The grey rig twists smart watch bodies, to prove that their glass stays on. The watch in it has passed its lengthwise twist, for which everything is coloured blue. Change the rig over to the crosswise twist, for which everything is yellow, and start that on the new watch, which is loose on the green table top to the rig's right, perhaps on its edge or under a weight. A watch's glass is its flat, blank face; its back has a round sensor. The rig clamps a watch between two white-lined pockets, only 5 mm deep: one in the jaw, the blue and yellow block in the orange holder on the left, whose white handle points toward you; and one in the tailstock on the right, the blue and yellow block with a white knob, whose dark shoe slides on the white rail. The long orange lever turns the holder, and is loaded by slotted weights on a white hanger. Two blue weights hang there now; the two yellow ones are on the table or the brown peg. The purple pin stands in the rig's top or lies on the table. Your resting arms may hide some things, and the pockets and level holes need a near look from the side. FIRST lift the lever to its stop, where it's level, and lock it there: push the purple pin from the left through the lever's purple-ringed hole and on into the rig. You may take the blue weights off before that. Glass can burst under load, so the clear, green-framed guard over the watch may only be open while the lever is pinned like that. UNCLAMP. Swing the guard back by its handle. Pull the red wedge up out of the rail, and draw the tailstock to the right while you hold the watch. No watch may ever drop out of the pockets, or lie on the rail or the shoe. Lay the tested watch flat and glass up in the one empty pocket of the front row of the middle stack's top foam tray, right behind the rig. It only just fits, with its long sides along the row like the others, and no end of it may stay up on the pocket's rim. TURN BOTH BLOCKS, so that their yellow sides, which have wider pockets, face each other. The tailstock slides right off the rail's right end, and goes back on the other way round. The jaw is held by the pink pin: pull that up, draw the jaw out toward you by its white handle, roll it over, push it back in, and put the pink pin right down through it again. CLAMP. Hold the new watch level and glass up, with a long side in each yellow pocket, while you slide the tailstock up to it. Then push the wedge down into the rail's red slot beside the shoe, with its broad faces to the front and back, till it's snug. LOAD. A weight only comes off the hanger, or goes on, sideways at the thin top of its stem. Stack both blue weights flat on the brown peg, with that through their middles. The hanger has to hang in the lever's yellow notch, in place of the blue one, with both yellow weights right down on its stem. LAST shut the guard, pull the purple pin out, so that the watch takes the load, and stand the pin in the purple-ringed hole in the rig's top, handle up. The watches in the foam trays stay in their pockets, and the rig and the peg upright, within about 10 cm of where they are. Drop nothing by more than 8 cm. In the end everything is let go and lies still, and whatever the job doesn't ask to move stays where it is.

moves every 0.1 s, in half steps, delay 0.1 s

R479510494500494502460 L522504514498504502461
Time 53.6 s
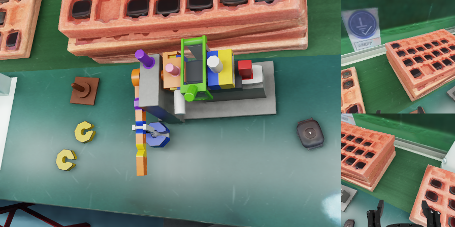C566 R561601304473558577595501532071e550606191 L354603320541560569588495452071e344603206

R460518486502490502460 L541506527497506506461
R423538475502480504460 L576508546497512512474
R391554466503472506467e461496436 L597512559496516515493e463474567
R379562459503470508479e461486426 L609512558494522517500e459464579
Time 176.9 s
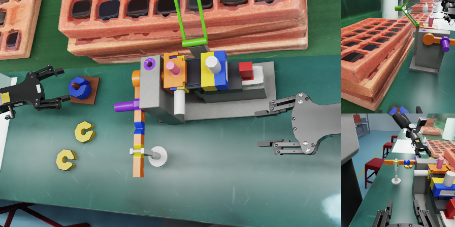C566 R490636278402521498498500600039e575567228 L381657315586542530533500406065e326572239

L484512393502508496500
L485532387498508496500
L490544396498508496500
L492538428
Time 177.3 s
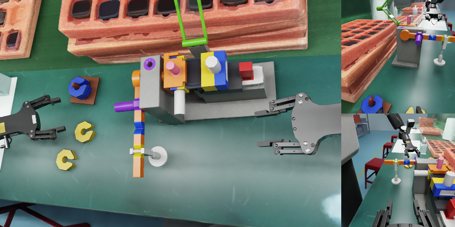C566 R490636278402521498498500600039e575567228 L379661294589538525527501404065e325569236

L495526454500502498500
L498510482e501514492
L499506494e501510492
hold
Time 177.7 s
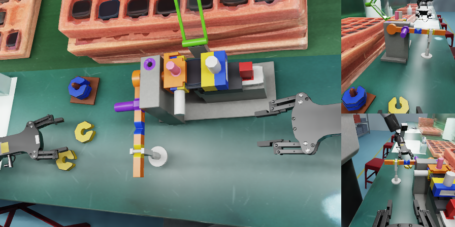C566 R490636278402521498498500600039e575567228 L378664288590537524526501403065e325571234

hold
hold
hold
L523518505500498500500
L544536511500494500500
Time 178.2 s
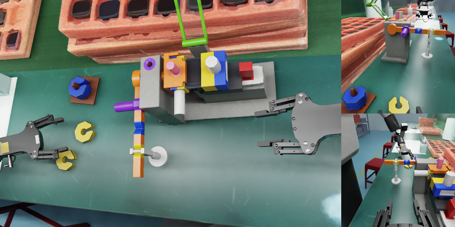C566 R490636278402521498498500600039e575567228 L380668289589538526527501404065e326574235

L551536510
L545530507
L525516505500498498465
L506504503500498498465
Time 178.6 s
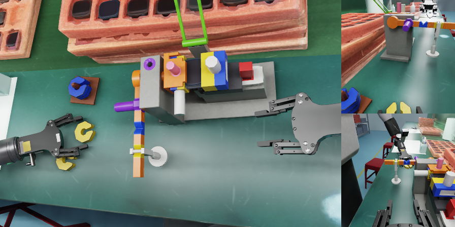C566 R490636278402521498498500600039e575567228 L387672291589537527529500404053e327578235

L500502500500500500477
L500502500500500500481
L500500500500500500481
L500500500500500500481
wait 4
L502482498
L504464498
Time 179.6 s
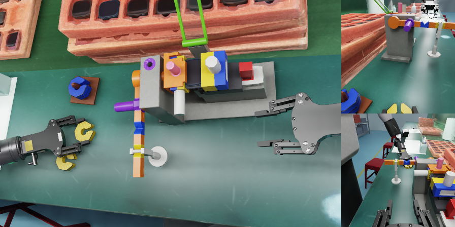C566 R490636278402521498498500600039e575567228 L387672291589538527529500404050e327577235

L529454487500508500490
L554456478502514500490
L585450468502518498490
L600448458502522498490
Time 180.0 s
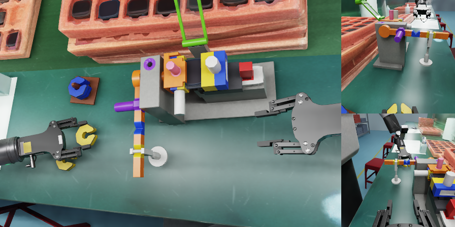C566 R490636278402521498498500600039e575567228 L397665285590539519521499402050e325571234

L610444455502524496490
L608444458502524496490
L600448462502520496490
L591454466502518498490
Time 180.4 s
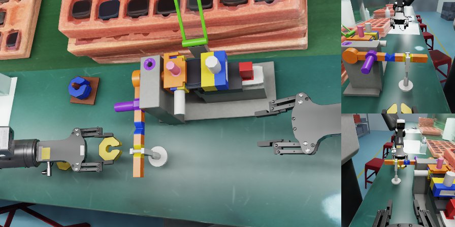C566 R490636278402521498498500600039e575567228 L418656276592538504504499400050e325569234

L566468480502512498490
L548480497504504496490
L524490501e501514494
L512492499e501508492
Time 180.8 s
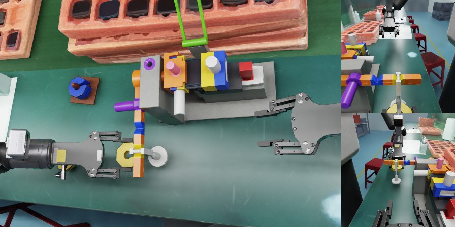C566 R490636278402521498498500600039e575567228 L428652273593538499499500400050e325570235

L504496498
L504496500
L502494502
L502494502
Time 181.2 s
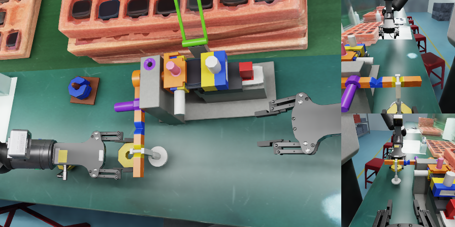C566 R490636278402521498498500600039e575567228 L428652273593538500499500400050e325571234

L502496500
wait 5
L508498501499500506490
L516496500497500512490
L524494501501500510490
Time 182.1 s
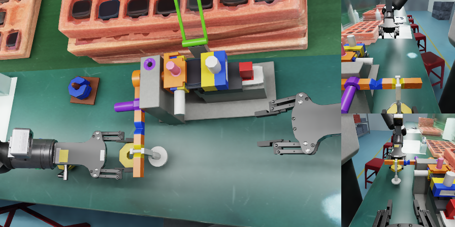C566 R490636278402521498498500600039e575567228 L430652273591542499500499400050e325571234

L528496501
L530498501
L532498502
L530498503
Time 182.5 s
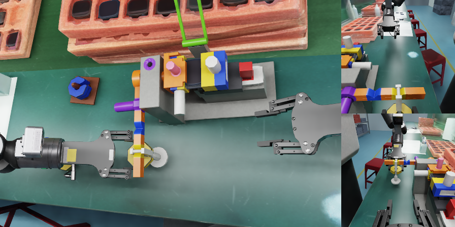C566 R490636278402521498498500600039e575567228 L435651273590543499500499400050e326572235

L528498501
L516508500
L504518502
L498534502
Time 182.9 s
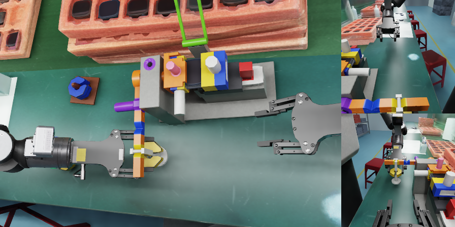C566 R490636278402521498498500600039e575567228 L439652273590543499499500400050e327576236

L498542500
L500540498
L500538500
L500522500
